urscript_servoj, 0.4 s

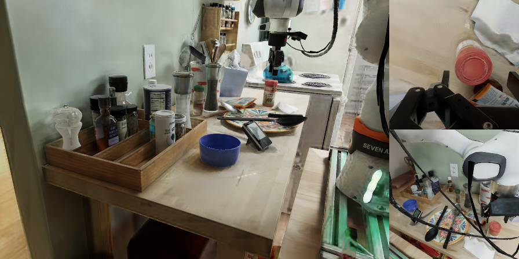R joints -30 26 -30 -103 17 126 -93, 360 -546 148, 1 -3 -100, -40 91 -3, 75. Camera 109 654 312, 43 -83 -35, -88 -47 3
servoj([-0.5283, 0.4481, -0.5168, -1.7941, 0.3018, 2.2015, -1.6148])
rq_move(39)

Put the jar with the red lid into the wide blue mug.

servoj([-0.5611, 0.4874, -0.4885, -1.7533, 0.3107, 2.1730, -1.6190])
rq_move(40)
